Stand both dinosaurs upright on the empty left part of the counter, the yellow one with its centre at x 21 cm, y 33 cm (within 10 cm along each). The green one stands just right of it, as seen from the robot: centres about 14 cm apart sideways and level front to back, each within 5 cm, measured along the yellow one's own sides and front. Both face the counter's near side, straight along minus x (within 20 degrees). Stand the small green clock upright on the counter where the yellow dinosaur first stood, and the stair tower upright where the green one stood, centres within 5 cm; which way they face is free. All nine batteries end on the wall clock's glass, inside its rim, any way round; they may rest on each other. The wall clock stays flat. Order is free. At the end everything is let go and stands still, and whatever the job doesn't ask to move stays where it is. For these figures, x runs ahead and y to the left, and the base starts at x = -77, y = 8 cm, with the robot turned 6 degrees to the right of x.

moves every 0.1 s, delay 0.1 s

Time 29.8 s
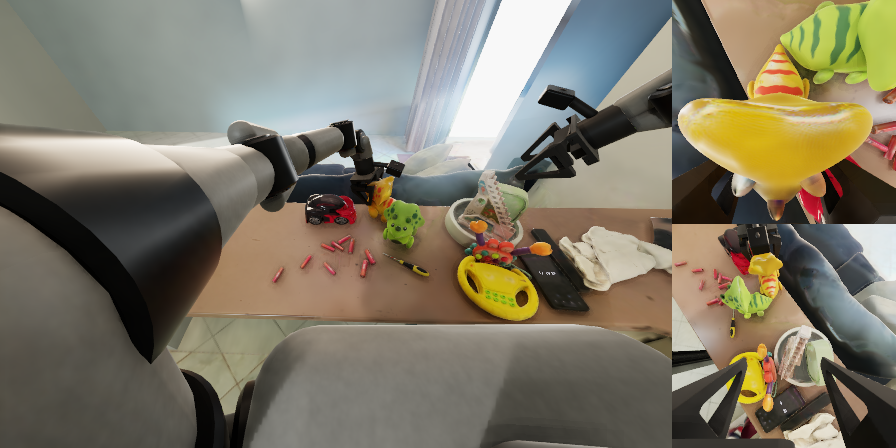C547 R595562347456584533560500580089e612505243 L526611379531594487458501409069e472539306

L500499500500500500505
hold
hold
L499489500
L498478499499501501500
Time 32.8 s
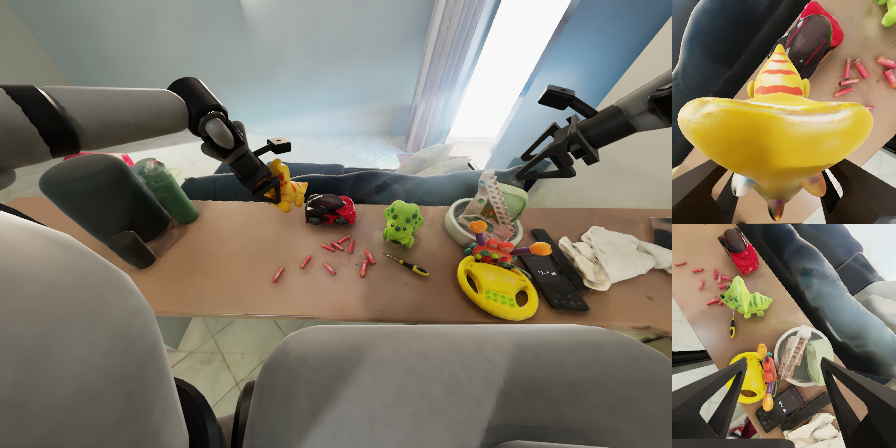C547 R595562347456584533560500580089e612505243 L451591355525594524568501426069e418515267

L466509488499484500500
L466508488500484500500
L464507488500484501500
L465505487500484500500
L465504488501484500500
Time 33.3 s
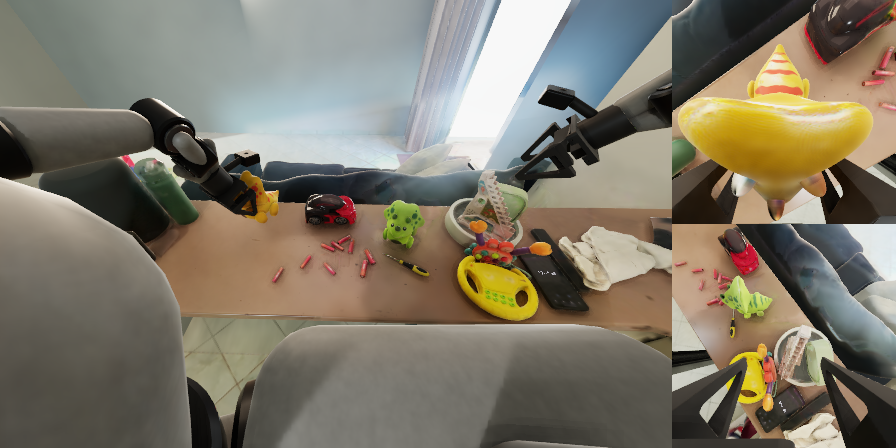C547 R595562347456584533560500580089e612505243 L435597348518594528585500447069e415515260

L464503489501484500500
L463503490501484500500
L463503490501484501500
L463503489501484501500
L464503489501484500500
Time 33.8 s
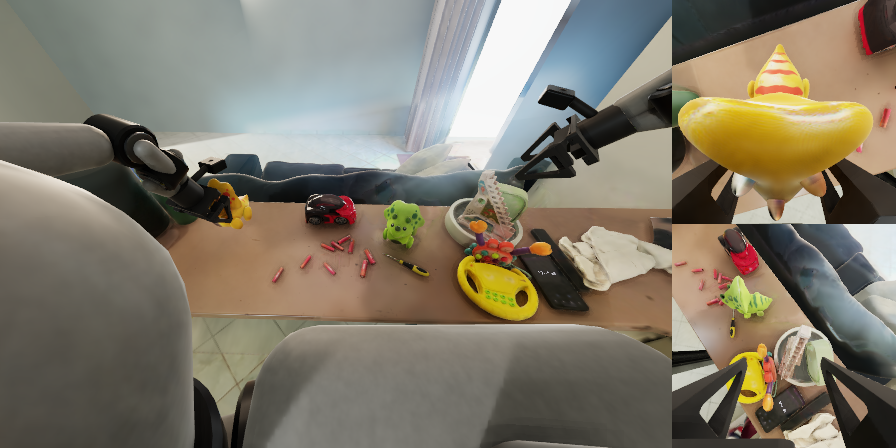C547 R595562347456584533560500580089e612505243 L418598342509594532596500472069e413514254

L463503490501483500500
L465504490500484501500
L469505491500486501500
L475506493501490500500
L478507494501492500500
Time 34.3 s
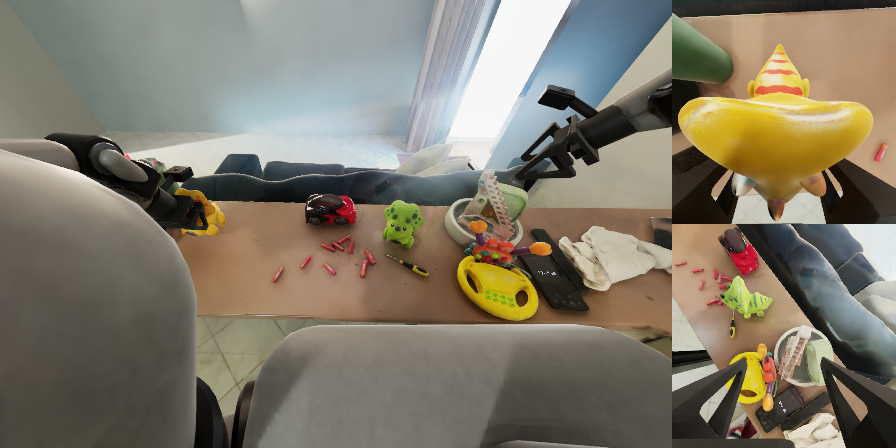C547 R595562347456584533560500580089e612505243 L403602337501594534600500495069e412514251

L486504497501495500500
L491506499
L493508499
L493505500
L495505500
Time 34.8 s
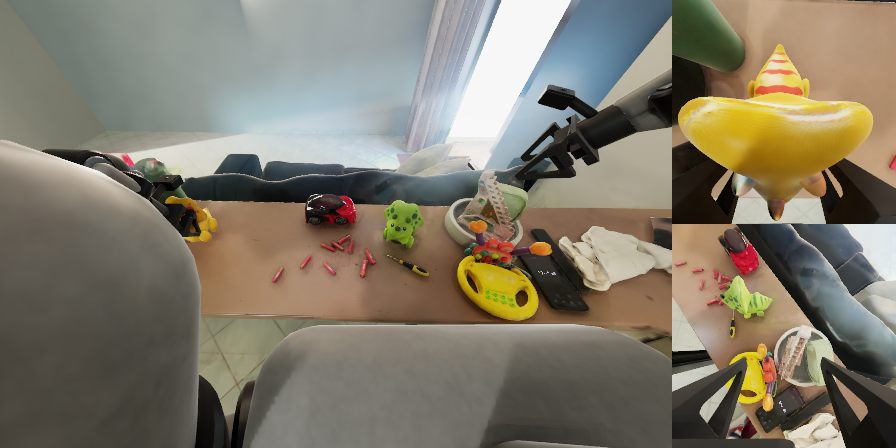C547 R595562347456584533560500580089e612505243 L399606335500594533600500500069e412515251

L497506501
L498505502
L498505502
L498505502
L499503502
